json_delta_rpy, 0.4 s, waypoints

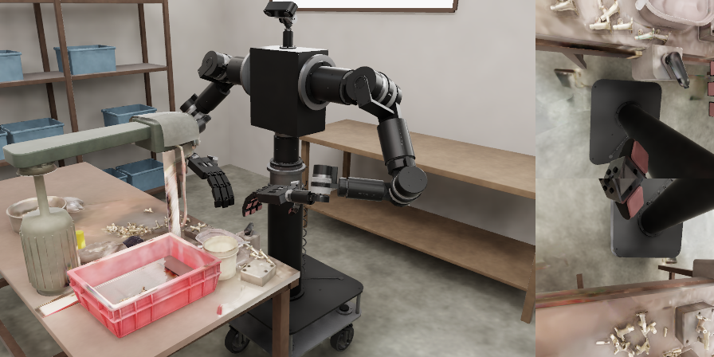R 258 -276 86, -69 44 -58, 71 57 -41, 117, tips -37 84 167, 69 210 227, 66 239 203, 64 257 170. L 232 165 112, -80 -44 -40, -60 62 51, 117, tips -33 -92 163, 54 -218 212, 49 -244 186, 48 -262 154. Base. Camera 1466 1458 924, -63 -70 -34, -74 67 0

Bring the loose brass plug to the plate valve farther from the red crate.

{"right": {"position": {"x": 0.1, "y": 0.1, "z": 0.1}, "rotation": {"roll": 0.1, "pitch": 0.1, "yaw": 0.0}, "thumb": {"thumb_x": -0.1, "thumb_y": 0.2, "thumb_z": -0.4}, "index": {"index_x": 0.4, "index_y": 0.1, "index_z": 0.0}, "middle": {"middle_x": 0.4, "middle_y": 0.1, "middle_z": 0.0}, "ring": {"ring_x": 0.4, "ring_y": 0.1, "ring_z": 0.0}}, "left": {"position": {"x": 0.0, "y": 0.0, "z": 0.1}, "rotation": {"roll": 0.0, "pitch": 0.0, "yaw": -0.1}, "thumb": {"thumb_x": -0.3, "thumb_y": 0.2, "thumb_z": 0.2}, "index": {"index_x": 0.4, "index_y": -0.1, "index_z": 0.1}, "middle": {"middle_x": 0.3, "middle_y": -0.1, "middle_z": 0.0}}, "base": {"forward": 15.8, "left": -11.1, "turn_left": 1.0}}
